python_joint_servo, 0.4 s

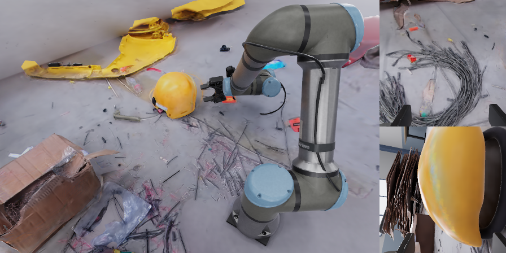R joints -143 -125 -112 -55 168 -32, 422 -724 93, 75 63 -21, -4 -27 -96, 88. L joints -46 -53 -109 -85 71 41, 378 433 435, 52 0 -86, -2 -100 -2, 87. Camera -16 7 795, 39 -56 -73, -83 -56 -1
right.servo_j([-2.494, -2.182, -1.963, -0.952, 2.927, -0.567])
right.gripper.move(0.088)
left.servo_j([-0.811, -0.925, -1.901, -1.479, 1.240, 0.707])
left.gripper.move(0.087)

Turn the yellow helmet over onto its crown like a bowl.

right.servo_j([-2.460, -2.268, -1.989, -0.736, 3.022, -0.458])
